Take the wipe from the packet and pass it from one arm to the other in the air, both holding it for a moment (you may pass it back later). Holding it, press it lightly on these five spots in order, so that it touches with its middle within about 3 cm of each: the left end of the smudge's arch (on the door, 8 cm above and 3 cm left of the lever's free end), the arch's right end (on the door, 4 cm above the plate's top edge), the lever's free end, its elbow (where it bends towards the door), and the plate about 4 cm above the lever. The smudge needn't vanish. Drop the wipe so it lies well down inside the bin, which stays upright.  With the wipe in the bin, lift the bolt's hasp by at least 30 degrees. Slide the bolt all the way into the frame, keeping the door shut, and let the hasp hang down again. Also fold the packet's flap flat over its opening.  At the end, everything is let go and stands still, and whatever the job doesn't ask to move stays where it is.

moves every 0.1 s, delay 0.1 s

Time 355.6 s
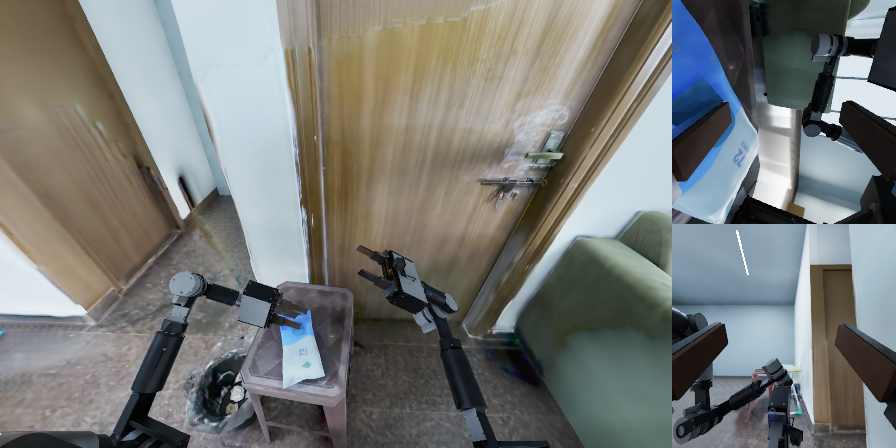C535 R512596349416446502503500600074e576657266 L475652345593534488534406496074e392660278 E500536

L493492499
L485474501e485496510
L476465504e481493516
L469461504
L482478503
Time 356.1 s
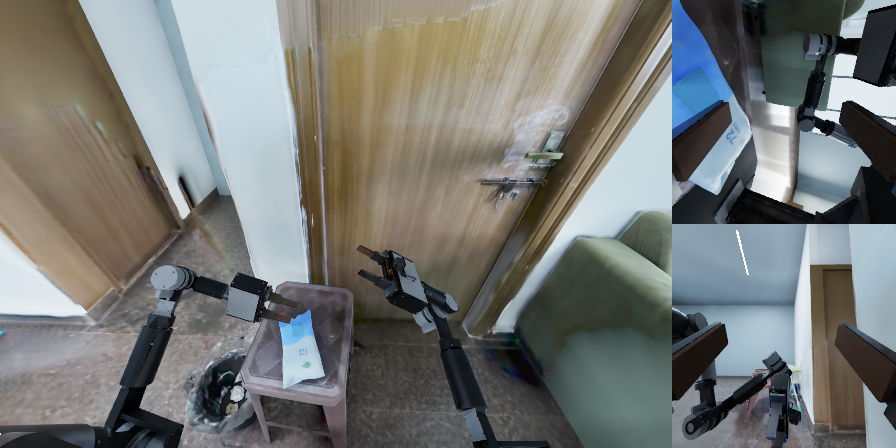C535 R512596349416446502503500600074e576657266 L467642345593534488534406496074e387659281 E500536

L496496502
hold
hold
R501503506499501499500e502501501
R505512521495505494500e507501503
R513523541492511489500e514502506
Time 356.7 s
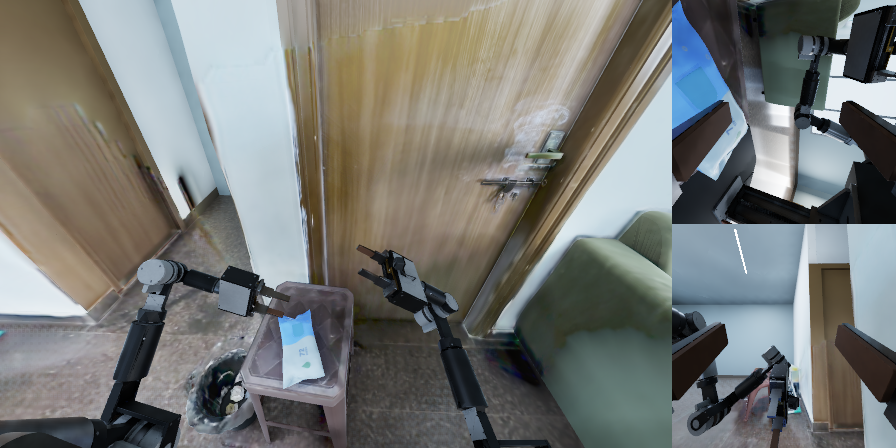C535 R513597351415448505505502600074e578657267 L464638346593534488534406496074e385657284 E500536

R524532559489517485500e521503510
R540539574487522483500e526503512
R560543584486527482500e530502515
R584541590486532483500e534501515
R608535587489535484500e537499516
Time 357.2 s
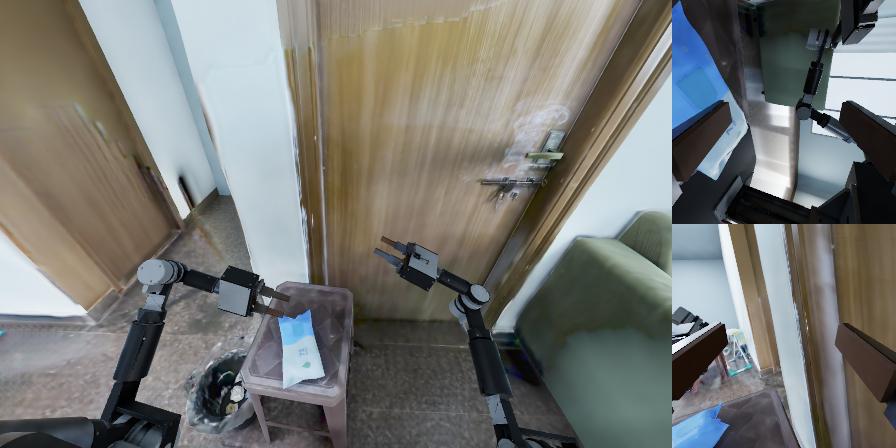C535 R532615385414477545542518589074e589658271 L464638346593534488534406496074e385657284 E500536

R628525580491538485500e538498515
R641512568494540488500e538497514
R644497550498538490500e536495512
R637486532501534491500e534494511
R624478517504530492500e530494509
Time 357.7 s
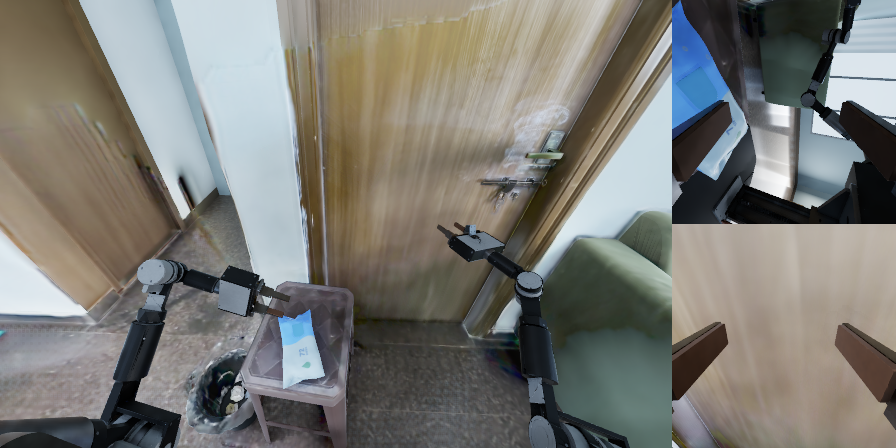C535 R611625425472505596596510528074e610657279 L464638346593534488534406496074e385657284 E500536

R602476506504524493500e524495507
R574479500503517495500e518495505
R542486498503510497500e510497503
R514495499501503499500e503499501
hold
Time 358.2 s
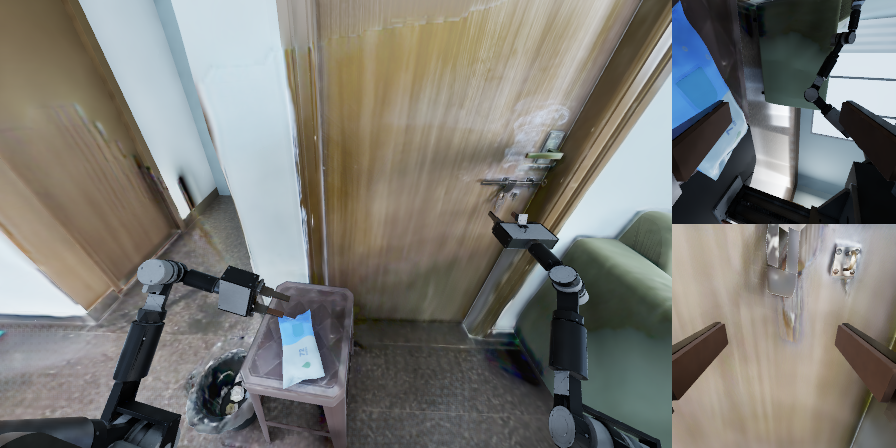C535 R652615427506500600600500494074e620654282 L464638346593534488534406496074e385657284 E500536

hold
hold
hold
R499492510500501501472
R498483520500501501472
R499484519501500500490
